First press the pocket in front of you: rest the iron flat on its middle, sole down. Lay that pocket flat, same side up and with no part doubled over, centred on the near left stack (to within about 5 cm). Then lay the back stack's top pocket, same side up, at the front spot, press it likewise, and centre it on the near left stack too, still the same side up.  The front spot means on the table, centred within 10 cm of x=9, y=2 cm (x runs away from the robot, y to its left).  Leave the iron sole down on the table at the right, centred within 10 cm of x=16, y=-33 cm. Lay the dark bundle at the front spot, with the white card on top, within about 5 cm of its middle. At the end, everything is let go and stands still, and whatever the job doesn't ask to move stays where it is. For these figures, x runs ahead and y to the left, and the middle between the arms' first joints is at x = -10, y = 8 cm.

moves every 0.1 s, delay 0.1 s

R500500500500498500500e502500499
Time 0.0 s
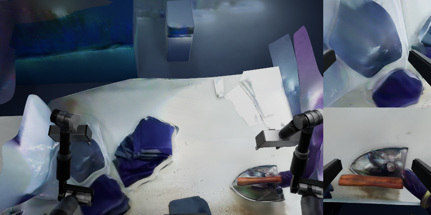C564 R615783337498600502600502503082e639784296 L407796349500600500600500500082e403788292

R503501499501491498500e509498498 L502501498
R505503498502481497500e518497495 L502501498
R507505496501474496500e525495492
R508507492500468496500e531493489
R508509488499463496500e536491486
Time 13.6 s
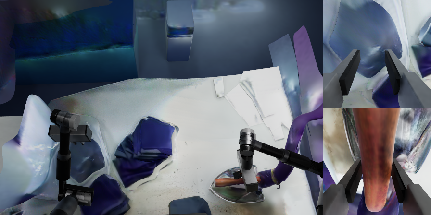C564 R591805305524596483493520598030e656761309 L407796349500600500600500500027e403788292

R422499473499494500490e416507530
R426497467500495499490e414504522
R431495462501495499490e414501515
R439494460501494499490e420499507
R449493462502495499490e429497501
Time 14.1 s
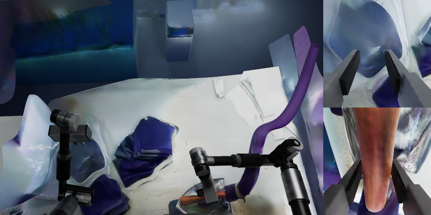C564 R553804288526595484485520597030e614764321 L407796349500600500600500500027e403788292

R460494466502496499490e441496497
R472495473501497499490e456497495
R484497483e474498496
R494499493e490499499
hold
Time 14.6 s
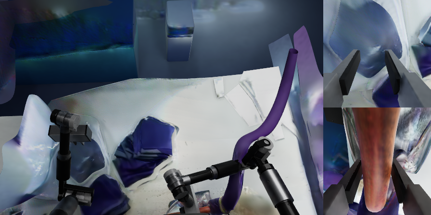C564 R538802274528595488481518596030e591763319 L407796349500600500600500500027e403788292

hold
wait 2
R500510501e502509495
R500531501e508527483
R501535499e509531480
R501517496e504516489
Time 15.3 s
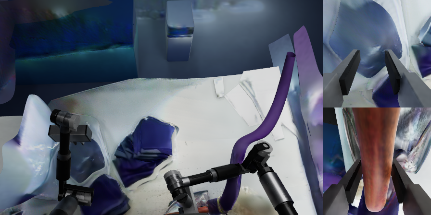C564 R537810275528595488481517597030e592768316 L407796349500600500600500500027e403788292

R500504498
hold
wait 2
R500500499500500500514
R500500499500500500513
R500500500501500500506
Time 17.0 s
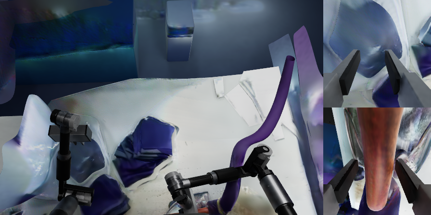C564 R537812274528595488481518597036e593771314 L407796349500600500600500500027e403788292

R500500500500500500471
R500500500500500500471
R500500500500500500471
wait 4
R499489500e497489508
R499469501e492467522
R501465501e491462524
R501481502e496480512
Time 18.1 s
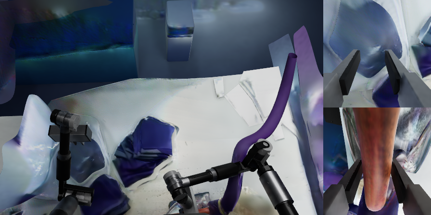C564 R538805274528595488481518597030e591765318 L407796349500600500600500500027e403788292

R500496502
hold
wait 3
R503500503e505500501
R511501510499501500490e517501503
R523503520498504500490e535501505
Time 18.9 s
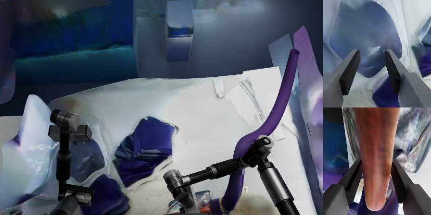C564 R539802275528595488481518597030e593761321 L407796349500600500600500500027e403788292

R536505529498506500490e552501505
R547506534499507500490e566500503
R556505535499508500490e575498498
R565504534499509500490e583496490
R571503530500510500490e587494482
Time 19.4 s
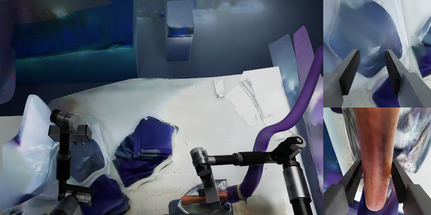C564 R557804289526595483490520597030e619761323 L407796349500600500600500500027e403788292

R574501525501510500490e587491473
R576499518501509500490e584489466
R573498511501509500490e577487460
R567497505501508499490e566487458
R560496501501507499490e555487458
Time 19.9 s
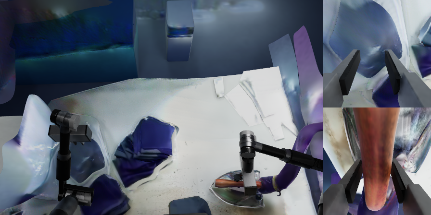C564 R598805302523595480506519598030e665755308 L407796349500600500600500500027e403788292

R549496497501507499490e544488462
R536496496501505499490e531490470
R522497498e517494482
R508499500e506498493
hold
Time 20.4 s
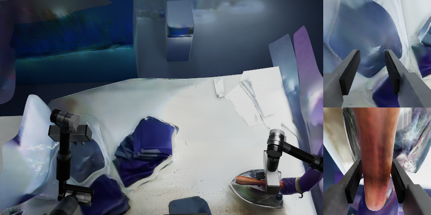C564 R617803302523595479514518597030e683751294 L407796349500600500600500500027e403788292

hold
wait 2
L503500501e500500500
L512502502500501499500e502500501
L524505504499501498500e504500501
L537508504498502497500e506500502
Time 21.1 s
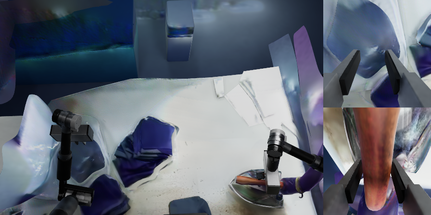C564 R618803302522595479514518597030e683751293 L411796350500600499600500500027e403787292

L548510501498503496500e508500502
L558511497497503495500e510500502
L567513491495503494500e511499503
L571514484493502495500e512499503
L575515475492502495500e514499503
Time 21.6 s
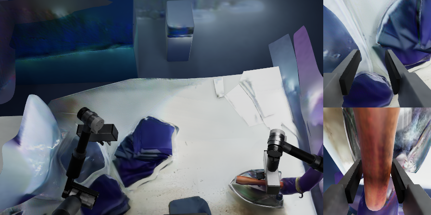C564 R618803302522595479514518597030e683751293 L437801350509599495600491497027e407787294

L577516465490502495500e515499503
L575515454487502497500e516499503
L571514446486501499500e517498503
L565512440485500500500e516498503
L555511437485499502500e515499502
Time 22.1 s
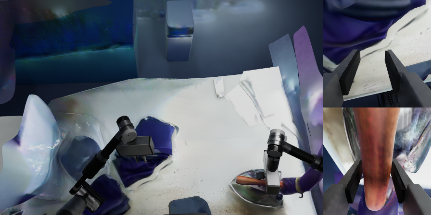C564 R618803302522595479514518597030e683751293 L482810328517594471598482499027e416786296

L546509435485499504500e516499501
L540507433485499505500e515499501
L531505437486499507500e514498501
L523504443487499508500e513498501
L516502451489499507500e511499500
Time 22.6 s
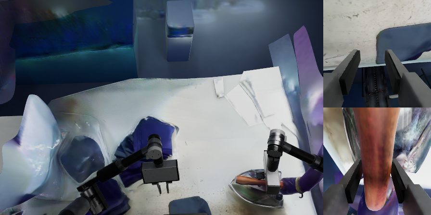C564 R618803302523595479514518597030e683751293 L505814294511584446599491507027e424786297

L511501460492499506500e509499500
L507501471494500505500e507499500
L504500483497500503500e505499500
L501500494e502500500
hold
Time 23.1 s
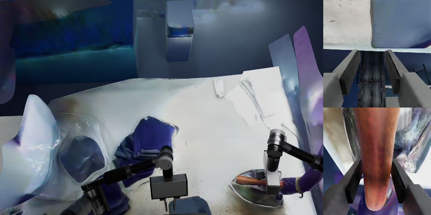C564 R618803302523595479514518597030e683751293 L510815278505577437600500509027e427786296

hold
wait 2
L501519493e497507492
L502554477e491520477
L499560472e489521474
L496531483e493511486
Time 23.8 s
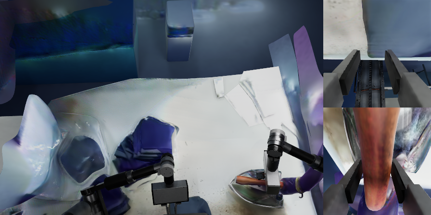C564 R618803302523595479514518597030e683751293 L511828272506577437600499509027e426789292

L498506495
hold
hold
hold
L500501500500500500473
L500500500500500500473
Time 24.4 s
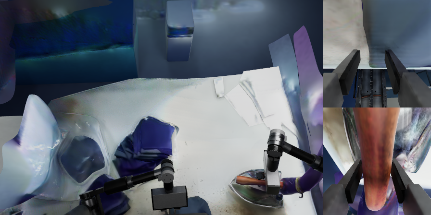C564 R618803302523595479514518597030e683751293 L511833269506577436600500509017e424792289

L500500501500500500493
L500500501500500500493
L500500500500500500493
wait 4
L487496505500501501493e491496507
L454485518500505504493e468485523
L416468533501508507493e443468541
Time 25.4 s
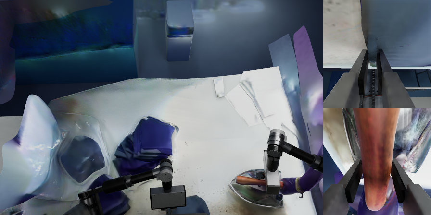C564 R618803302523595479514518597030e683751293 L505831271503577436600501507008e419789291

L393452540501510509493e426451547
L388443537502511510493e423440543
L405445528502509509493e434442531
L439462516501505506493e458460516
L476486508501502502493e483484505
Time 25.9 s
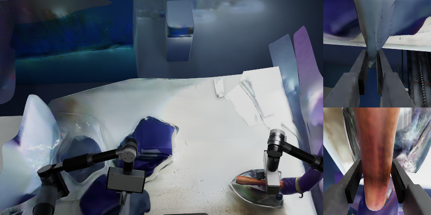C564 R618803302523595479514518597030e683751293 L455806285480576438598517490007e388767309

L495498502
hold
hold
hold
L496503501e495499499
L485509504499499498494e481496495
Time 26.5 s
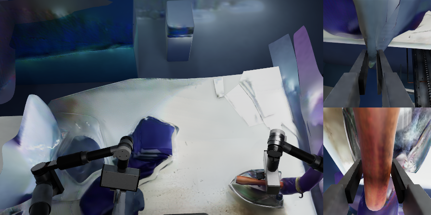C564 R618803302523595479514518597030e683751293 L452804286479576438598518488007e384763310

L470515507498499496494e463491489
L457520509498499495494e451486483
L447523510498499494494e444481478
L440522509499499494494e442476473
L440518507500499495494e447474473
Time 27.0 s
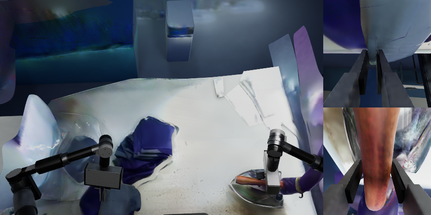C564 R618803302523595479514518597030e683751293 L432813289487576436599506488007e362756301

L445514505500499496494e456474474
L455510503501500498494e466478478
L472505502e480486486
L488502501e492494494
L497501500
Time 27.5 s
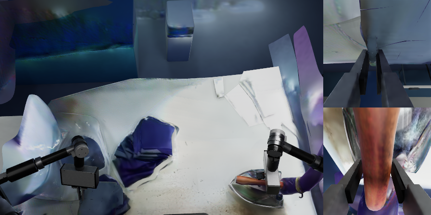C564 R618803302523595479514518597030e683751293 L410818291491577437599501488007e344746290

hold
hold
hold
L500500500500500499526
L500500500500500499526
L500500500500500500509
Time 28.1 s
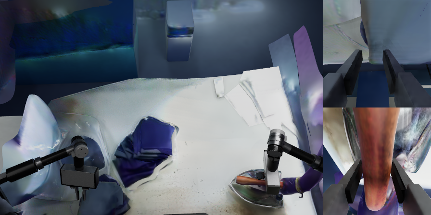C564 R618803302523595479514518597030e683751293 L410819291492577437599501488027e344745290

hold
hold
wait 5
L501489504e500496503
L502470511e501488508
L502467514e501486509
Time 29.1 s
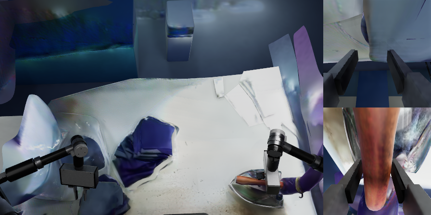C564 R618803302523595479514518597030e683751293 L410817291492577436599501488032e344745290

L501484508e500493504
L501496502
hold
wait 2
L506501507501500500500e505502505
L522501526505501499500e519505517
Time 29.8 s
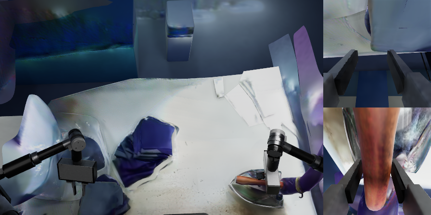C564 R618803302523595479514518597030e683751293 L411809295492577437599501488032e346742294

L544499547510502498500e537507533
L565493563514503498500e556506545
L581485570517505498500e571500551
L591475567518505497500e580492549
L592467558517505497500e581484542
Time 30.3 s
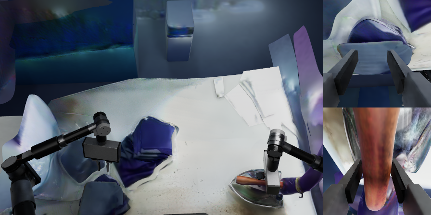C564 R618803302523595479514518597030e683751293 L435807321491588453599502484032e366744311

L584464546515504498500e576479533
L568468529512504498500e561480522
L542479516507503499500e538486512
L517492505e516495504
L503499501
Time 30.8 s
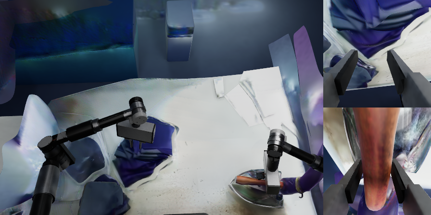C564 R618803302523595479514518597030e683751293 L473791343491597477597503478032e399736327

hold
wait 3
L506503504501500500500e506502500
L521513514503500499500e521507501
L540524523506501499500e539513500
L554532528508502499500e555517497
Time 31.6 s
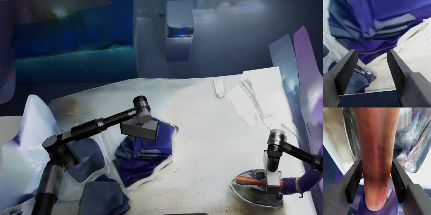C564 R618803302523595479514518597030e683751293 L478795349491598481598505479032e406737327

L562536527509503499500e564519493
L563537524509504501500e569517488
L559532519509506502500e566513484
L551525511508506502500e558509483
L539518506507505502500e545506484
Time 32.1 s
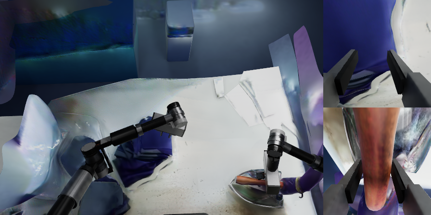C564 R618803302523595479514518597030e683751293 L508812364489599499596510473032e437745323

L524510502504504502500e527503489
L509503499e511500496
L502501499
hold
hold
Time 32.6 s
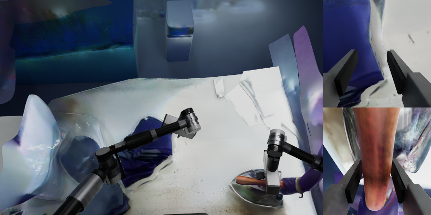C564 R618803302523595479514518597030e683751293 L517816365487599505594514469032e448747319

hold
L499513501e499507497
L495536502e499519492
L494541500500501500500e498522491
L496523499e498512495
L499506499
hold
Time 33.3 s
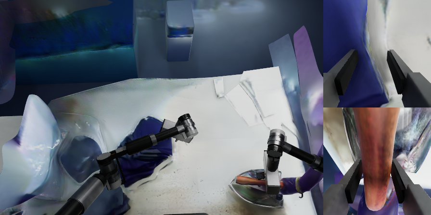C564 R618803302523595479514518597030e683751293 L515829365487599505594514468032e448753316

hold
hold
L500500500500500500468
L500500500500500500468
L500500500500500500492
L500500500500500500492
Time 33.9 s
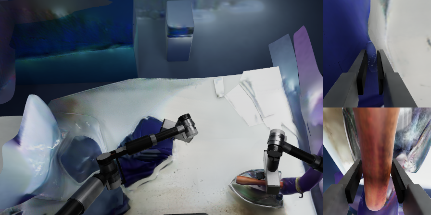C564 R618803302523595479514518597030e683751293 L515829365486599505594515468009e448753316

L500499500500500500492
hold
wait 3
L506493495499504499492e501500500
L520474482497513496492e503499499
L533454469495522493492e506497499
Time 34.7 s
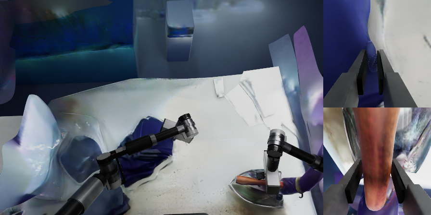C564 R618803302523595479514518597030e683751293 L515828365487599505593514466009e448753316

L534444464495527493492e509496498
L528447468497525493492e509496498
L518463478498517494492e506498499
L508486492499506498492e503499499
L502498499
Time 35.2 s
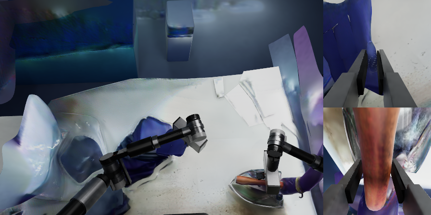C564 R618803302523595479514518597030e683751293 L531803349500600501571500430009e451752316

hold
hold
hold
hold
L500506492499502499492e497507498
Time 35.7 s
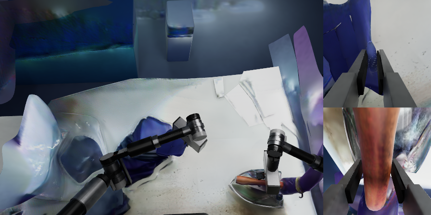C564 R618803302523595479514518597030e683751293 L530804349499600500571500430009e452752316

L500522471495506498492e493525490
L500539442489511496492e490545478
L498550415485515494492e486561464
L496550396482517492492e484568452
L495542385481517490492e483567442
